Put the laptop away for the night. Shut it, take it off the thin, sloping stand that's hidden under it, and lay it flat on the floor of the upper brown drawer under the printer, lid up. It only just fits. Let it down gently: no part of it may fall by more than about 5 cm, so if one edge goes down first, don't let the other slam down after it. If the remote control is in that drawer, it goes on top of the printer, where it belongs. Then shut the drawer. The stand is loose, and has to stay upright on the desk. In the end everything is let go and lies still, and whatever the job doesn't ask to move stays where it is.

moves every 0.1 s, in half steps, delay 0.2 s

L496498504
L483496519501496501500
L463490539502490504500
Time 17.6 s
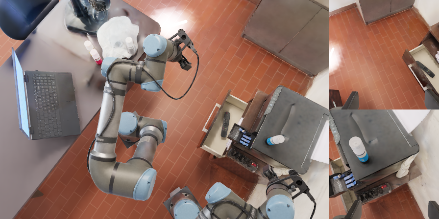C577 R618766244541588526555499416088 L526765376541587527554500416087

L440484562502484507500
L415478577502478510500
L390474590503474511500
L365472594504470514500
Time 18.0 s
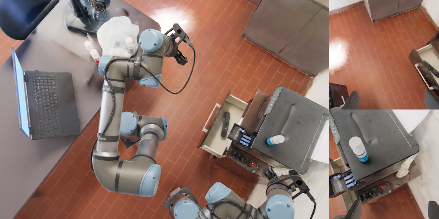C577 R618766244541588526555499416088 L517763385536588531561503421087

L341468594502468515500
L318466587499464516500
L295462577498462517500
L274460558497460519500
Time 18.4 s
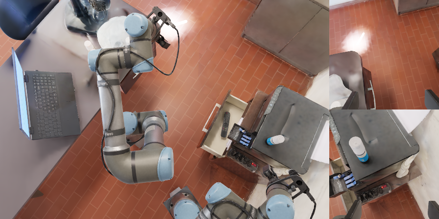C577 R618766244541588526555499416088 L490757402521590538575510435087

L258458537494458519500
L248458509493456517500
L244458481490456518500
L244458451488456516500
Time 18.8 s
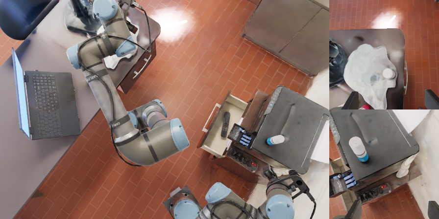C577 R618766244541588526555499416088 L448750409501593538588518456087

L252458424484456515500
L263460396484456512500
L280462374482458511500
L300464354485460508500
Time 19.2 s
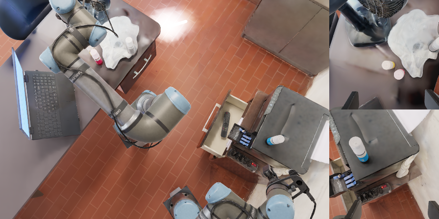C577 R618766244541588526555499416088 L403742398482595527595524479087

L325464342483462507500
L349468333483462504500
L374470334485466502500
L399474340486468501500
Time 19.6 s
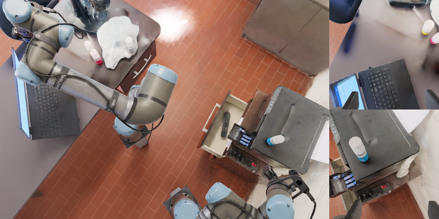C577 R618766244541588526555499416088 L370736370473596511596527500087

L421476352487474499500
L442480370489476498500
L457484392491482498500
L471488421494486498500
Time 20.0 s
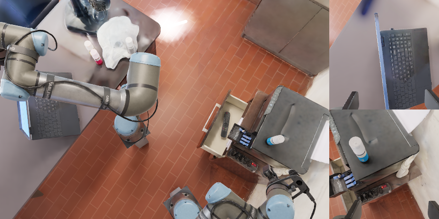C577 R618766244541588526555499416088 L354732343472596499595527515087

L483492450496492499500
L492496479
L497500495
hold
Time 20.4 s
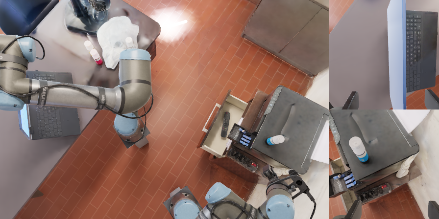C577 R618766244541588526555499416088 L351730332474596494594527521087

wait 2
R498506511499500501500
R492520542495496506500
R482542586488494513500
R465562630480490520500
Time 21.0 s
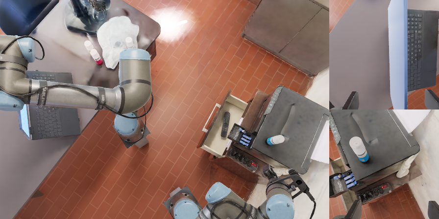C577 R617767246539588525555499417088 L351730332474596494594527521087

R443580663473488521500
R413594685466486520500
R384606691460486515500
R351612686457484510500
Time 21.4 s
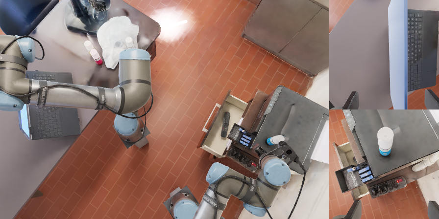C577 R608780273526596513562494421088 L350730332474596494594527521087

R328616669453484501500
R314614645454482494500
R313608617458484487500
R321598587466484484500
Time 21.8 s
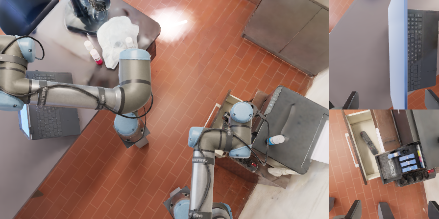C577 R579801304524596488569475432088 L350730332474596494594527521087

R342580560473486482500
R378562538481488483500
R422538522488492489500
R467518510494496495500
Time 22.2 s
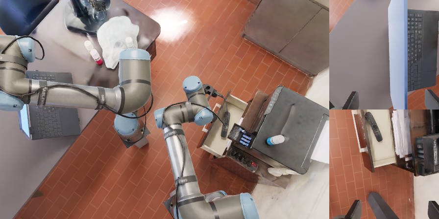C577 R550817316535590473571456446088 L350730332474596494594527521087

R492504503
hold
hold
hold
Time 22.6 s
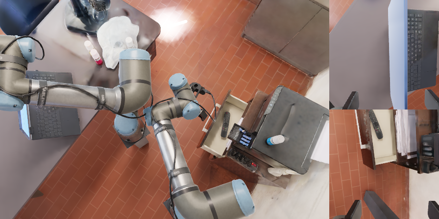C577 R545819317538588471571453448088 L350730332474596494594527521087

R500510508
R505540531501498499500
R511586560
R520636582501494499500
R532676590499492499500
R542708588499490499500
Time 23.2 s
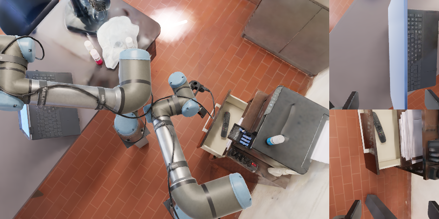C577 R547832326539588473572453449088 L350730332474596494594527521087

R553730576499492499500
R560740559499492499500
R566734537497492497500
R566716516497492497500
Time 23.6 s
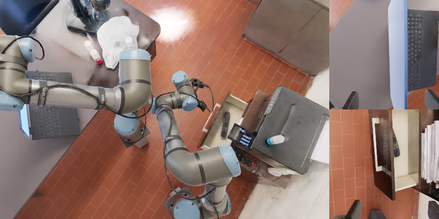C577 R555871341541588475574452453088 L350730332474596494594527521087

R559686499497494497500
R548646489
R531592490
R514540496
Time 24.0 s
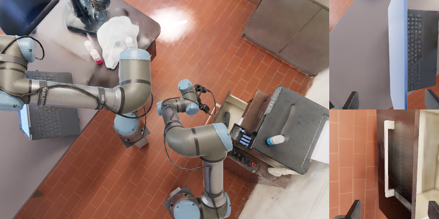C577 R566906342543587475575450457088 L350730332474596494594527521087

R504510498
hold
hold
hold
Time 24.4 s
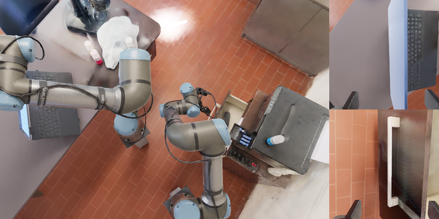C577 R567911342543587475575450457088 L350730332474596494594527521087

R507512501500498500460 L499504501500500500460
R513522501500498500460 L495508503500500500460
R517530502500498500460 L492512503500500500460
R516530501500500500460 L492512503500500500460
R516530501500500500475 L492514503500500500460
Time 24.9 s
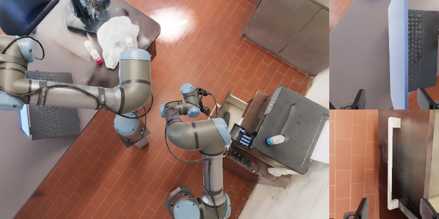C577 R569914342543587475576450458056 L350731333473596494594527521056

R516530501500500500483 L493514505500500500460
R517530502500500500495 L490514505500500500463
R514526502 L493510505500500500478
R513526501 L495512503500500500493
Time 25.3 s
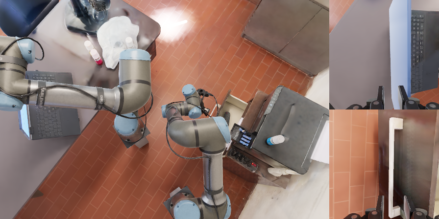C577 R572919342543587475576450458031 L348734333473596494594527521007

R513526501 L497516503
R516530501 L497520500
R516530501 L499518501501500499500
R516530501 L499518501
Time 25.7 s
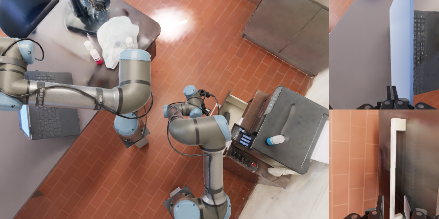C577 R574924342543587475576450458031 L347736334474596494594527521000

R516530501 L497518503
R516528501 L497520500
R513524498 L497516500
R511522497 L500514500
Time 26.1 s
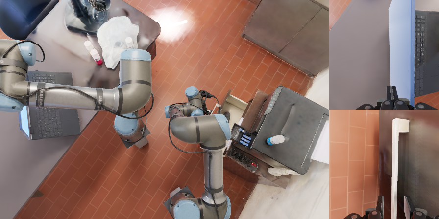C577 R577929343543587475576450458031 L347740334474596494594526521000

R510522495 L500512500
R511520497 L503510500
R510518495 L501508501
R510516495 L501508501
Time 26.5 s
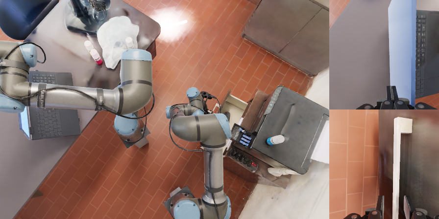C577 R579933342543587475576450458031 L346742334474596494594526521000

R507516495 L500508500
R507514495 L501506499
R505512497 L501506499
R505510497 L501504499
